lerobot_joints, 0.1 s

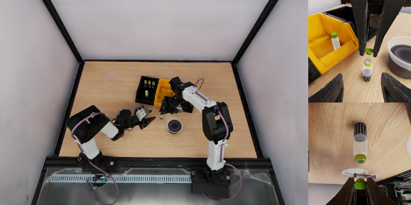R joints 30 117 88 -56 -36 99, 302 -21 88, -22 55 -81, -93 -38 -1, 15. L joints -35 101 18 67 19 4, 277 34 89, 54 -80 -26, -83 -56 1, 41. Camera -133 -22 968, 49 5 -87, 11 -99 0
{"right_j1.pos": 29.8, "right_j2.pos": 116.7, "right_j3.pos": 87.7, "right_j4.pos": -55.6, "right_j5.pos": -35.8, "right_j6.pos": 98.8, "right_grip.pos": 16, "left_j1.pos": -34.9, "left_j2.pos": 100.9, "left_j3.pos": 17.8, "left_j4.pos": 67.1, "left_j5.pos": 19.5, "left_j6.pos": 4.4, "left_grip.pos": 44}

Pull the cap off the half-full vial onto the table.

{"right_j1.pos": 31.0, "right_j2.pos": 117.5, "right_j3.pos": 90.9, "right_j4.pos": -59.8, "right_j5.pos": -34.4, "right_j6.pos": 95.2, "right_grip.pos": 0, "left_j1.pos": -38.3, "left_j2.pos": 85.4, "left_j3.pos": 14.1, "left_j4.pos": 45.7, "left_j5.pos": 5.9, "left_j6.pos": -2.7, "left_grip.pos": 44}
